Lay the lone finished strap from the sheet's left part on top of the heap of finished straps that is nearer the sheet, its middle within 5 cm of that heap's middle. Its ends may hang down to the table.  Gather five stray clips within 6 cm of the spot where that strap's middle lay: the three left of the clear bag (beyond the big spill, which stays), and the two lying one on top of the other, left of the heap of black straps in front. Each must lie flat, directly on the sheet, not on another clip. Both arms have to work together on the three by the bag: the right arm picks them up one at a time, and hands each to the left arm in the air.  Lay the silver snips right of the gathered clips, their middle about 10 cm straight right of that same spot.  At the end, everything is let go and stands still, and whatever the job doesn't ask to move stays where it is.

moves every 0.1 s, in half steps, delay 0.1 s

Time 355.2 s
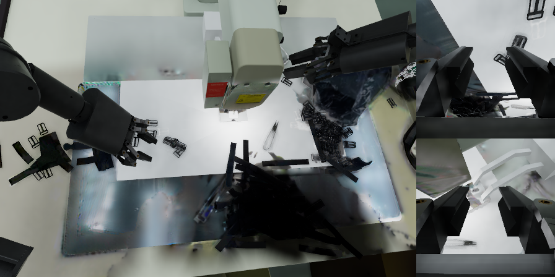C572 R560614331441578523543506590031e624585254 L477643283542590490521501598034e412594235

R582656583501518490500e499520490
R580650554499514488500e499520490
R570632527497510488500e499516492
R551600512497506490500e498512494
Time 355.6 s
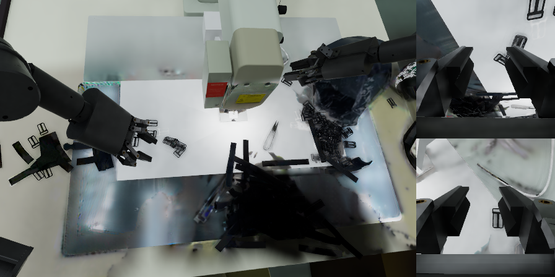C572 R576645346450582530554502584031e624590252 L477643283542590490521501598034e412594235

R532560504499504492500e500508496
R512522501e500506496
R502504500
hold
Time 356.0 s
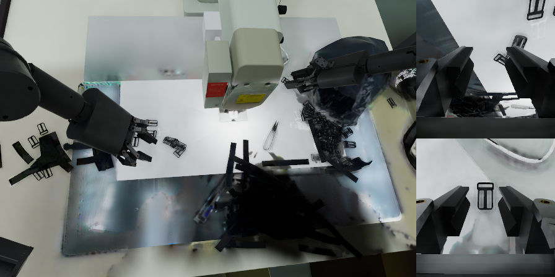C572 R582656347455584530556501583031e623591251 L477643283542590490521501598034e412594235

hold
hold
R498502500500502500480
R496502500500502500480
R498502500500502500487
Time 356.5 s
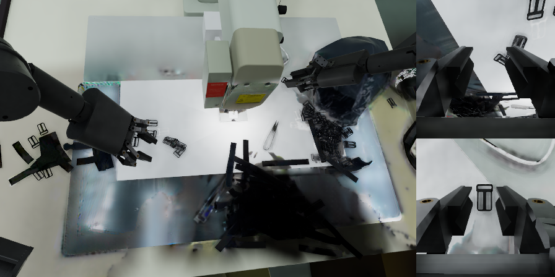C572 R581656347455584530557500582017e623591251 L477643283542590490521501598034e412594235

R500504500
R500506500
R500504500
R500502500
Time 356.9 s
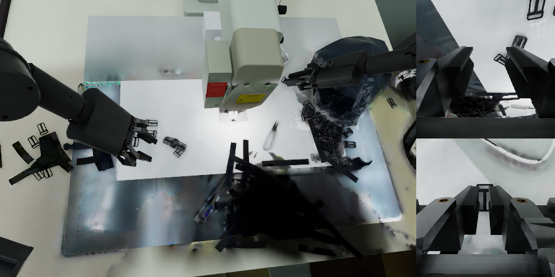C572 R581656347455584531557500582010e623592251 L477643283542590490521501598034e412594235

R500504500
R498506500
R500506498
R500506500
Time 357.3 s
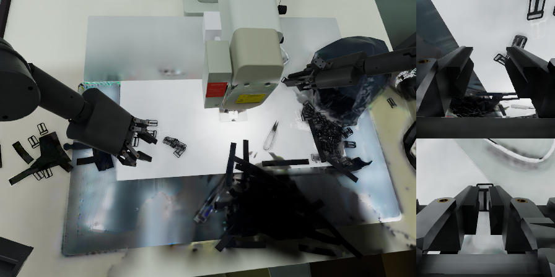C572 R581657347455584531558501582010e623592251 L477643283542590490521501598034e412594235

R500506500
R500504500
R500504500
R500506500
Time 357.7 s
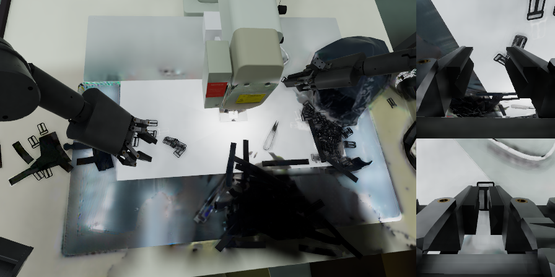C572 R581658347455584531558501582010e623592251 L477643283542590490521501598034e412594235

R500500500
R500500500
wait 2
R500504500
R500504500
R500502500500500500495
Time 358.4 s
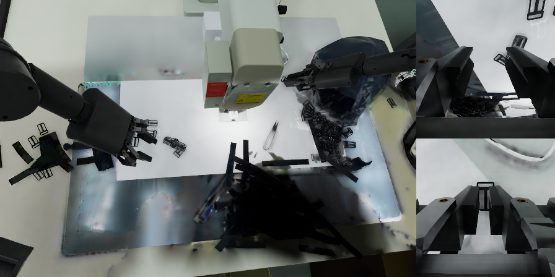C572 R581658348455584531558500582010e623592251 L477643283542590490521501598034e412594235

R500502498500500500495
R500502500500500500495
hold
hold
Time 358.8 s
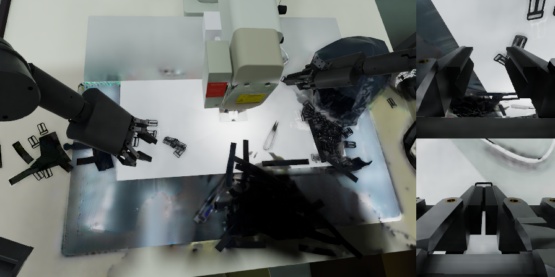C572 R581658348455583532558500581003e623592251 L477643283542590490521501598034e412594235

hold
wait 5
R500492498
R500482496
R488466475500498500500
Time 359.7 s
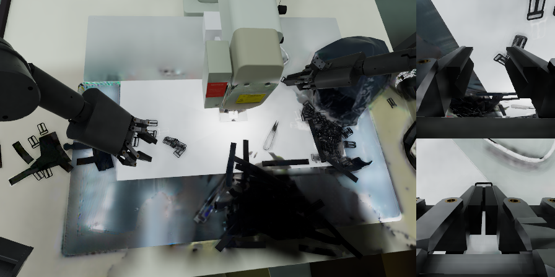C572 R581657348455584531558500582003e623593250 L477643283542590490521501598034e412594235

R473452458500496500500
R465450439498492498500
R457448429498492498500
R456448424498492498500
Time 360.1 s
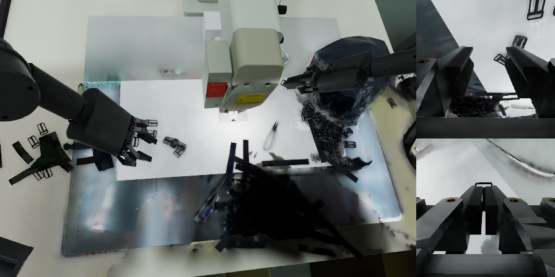C572 R575647338455584529555500584003e623597247 L477643283542590490521501598034e412594235

R456450422500490498500
R456448424500492498500
R454448424498492498500
R454446424500492498500
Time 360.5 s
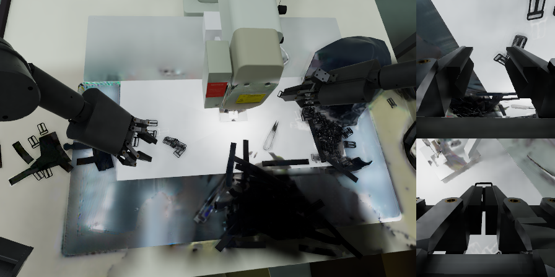C572 R566636322455585526550500586003e623601244 L477643283542590490521501598034e412594235

R456446424500492498500
R456448424498490498500
R454446424498490500500
R454444426500492500500
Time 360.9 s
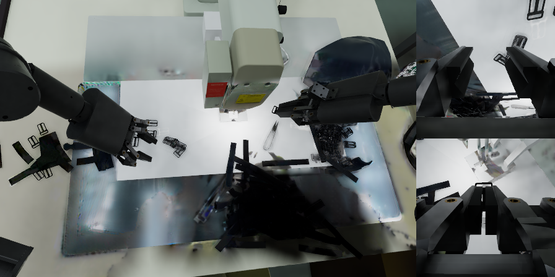C572 R557626305455586522545501589003e618601244 L477643283542590490521501598034e412594235

R454446426500492498500
R454446426500492498500
R454444424500492498500
R464456443500492498500
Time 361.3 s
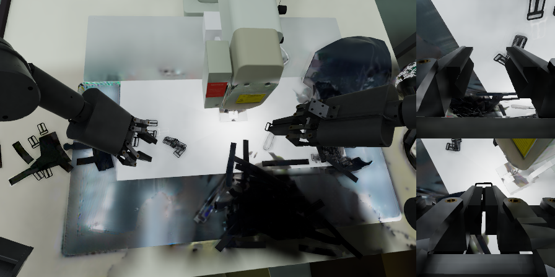C572 R547614289455587519541501591003e611599246 L477643283542590490521501598034e412594235

R475468460500494500500e489480513
R487486481e503490508
R496496496
hold
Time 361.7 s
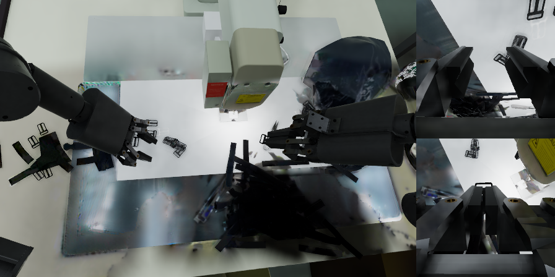C572 R542608282454587517537501593003e607595248 L477643283542590490521501598034e412594235

hold
R486504503e494504498
R449516508498496506500e477510488
R403536513495494510500e456518477
R369558514495492510500e436520467
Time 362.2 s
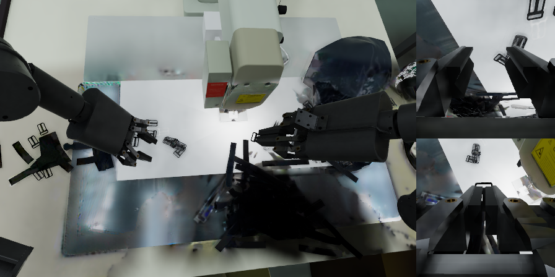C572 R535611284452586516536503593003e603596246 L477643283542590490521501598034e412594235

R349574508497490508500e425520460
R346586498500488506500e421516454
R355590487504486502500e425512452
R373584478506488498500e435506457
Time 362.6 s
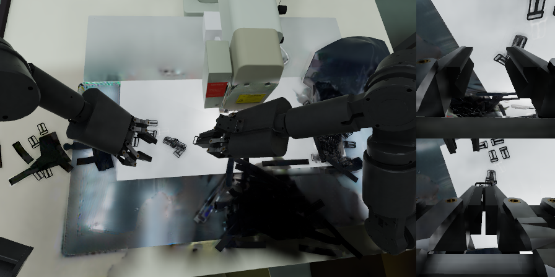C572 R505627285447584511528505596003e589600238 L477643283542590490521501598034e412594235

R404566477508490497500e450502466
R441540483506492498500e470500478
R476514494e487500491
R496502498
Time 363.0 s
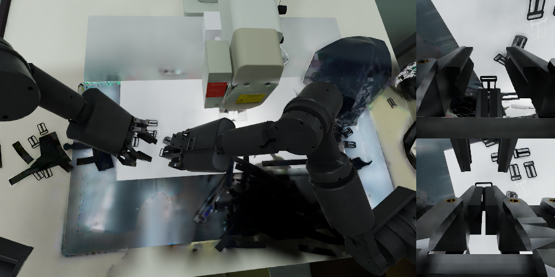C572 R488639281447584511521500598003e580601232 L477643283542590490521501598034e412594235

hold
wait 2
L510502497e504506496
L533504490e518508497
L539506491e520508498
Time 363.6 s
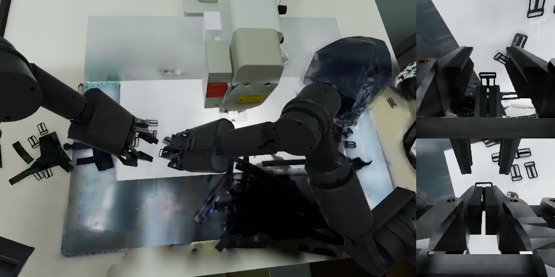C572 R487639281447584511521500598003e580601231 L479643283541591490521501598034e413594235

L521504494e510506497
L504500498
hold
hold
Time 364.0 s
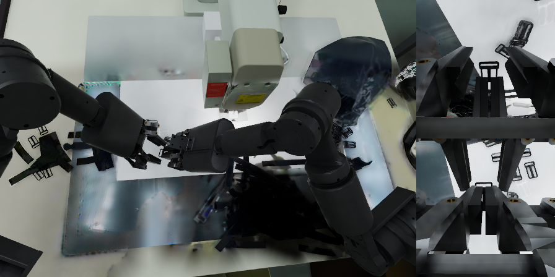C572 R487639281447584511521500598003e580601231 L483644282542590490522501598034e416595235

hold
L500500500500500500495
L500500500500500500495
L500500500500500500495
L500500500500500500494
L500500500500500500495
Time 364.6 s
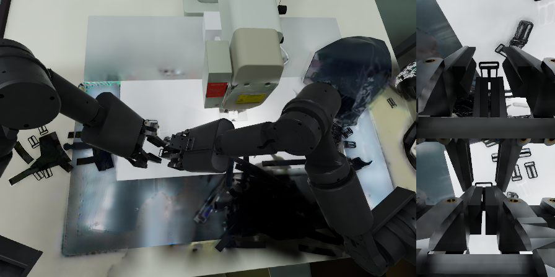C572 R487639281447584511521500598003e580601231 L483644282542590490522501598028e416595235

L500500500500500500494
L500500500500500500494
L500500500500500500495
L500500500500500500494
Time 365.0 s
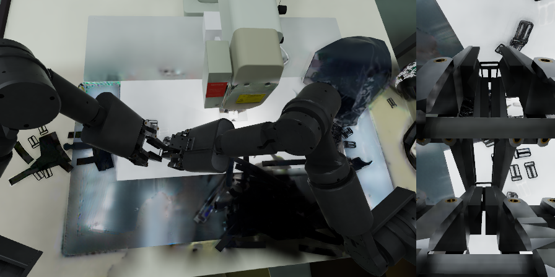C572 R487639281447584511521500598003e580601231 L483644282541590490522501598020e416595235

L500500500500500500495
L500500500500500500495
L500500500500500500507
hold
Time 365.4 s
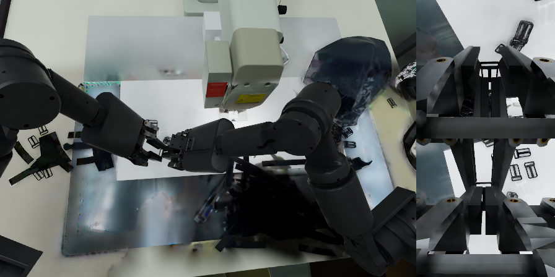C572 R487639281447584511521500598003e580601231 L483644282541590490522501598019e416595235

hold
hold
R500500500500500500534
R500500500500500500534
R500500500500500500526
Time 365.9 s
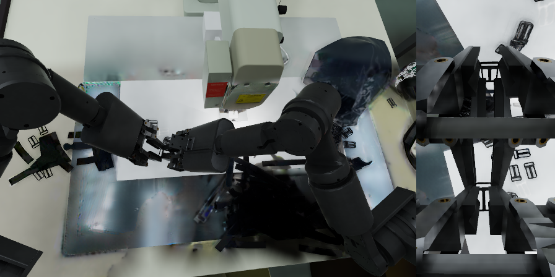C572 R487639281447584511521500598019e580601231 L483644282541591490522501598019e416595235

R500500500500500500508
hold
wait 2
R506492498
R514482497
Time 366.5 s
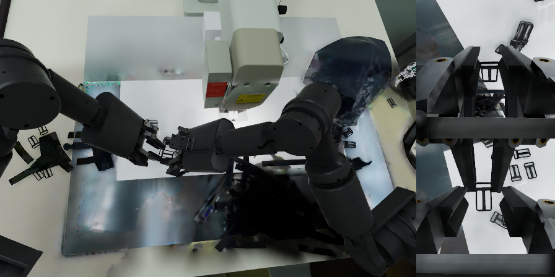C572 R487639281447584511521500598035e580601232 L483644282541591490522501598019e416595235

R535466491500508502500
R553454484500514502500e549514516
R572450477502522502500e561520515
R584446474504530504500
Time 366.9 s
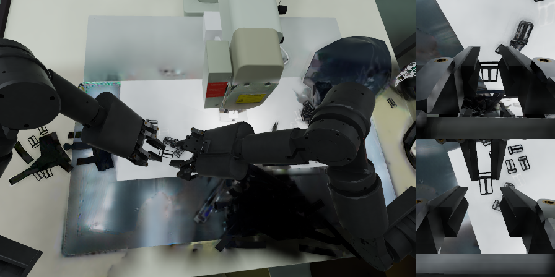C572 R496631279447583516530501595035e586603232 L483644282541591490522501598019e416595235

R589444471504532506500
R589446469504532504500
R570458477502526502500e541498519
R549470484502518502500e628426606
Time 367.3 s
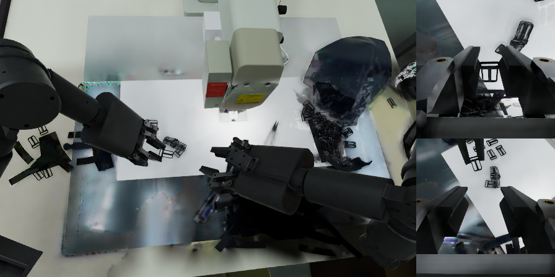C572 R513620272449581529551501586035e595606233 L483644282541591490522501598019e416595235

R527484492504508500500
R520498504504500496500
hold
Re492506495
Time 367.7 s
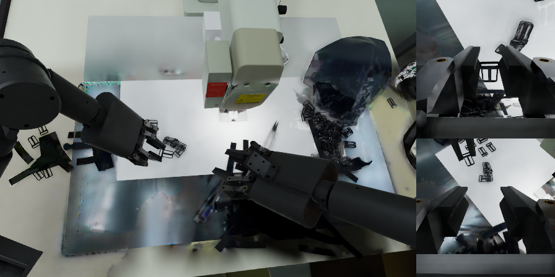C572 R519616271451580534556500583035e610598245 L483644282541591490522501598019e416595235

Re490506493
L474530524501488510500e496502498
L423586564504470528500e490502499
L406594569506468533500e490500499
L449546534503484516500e496500500
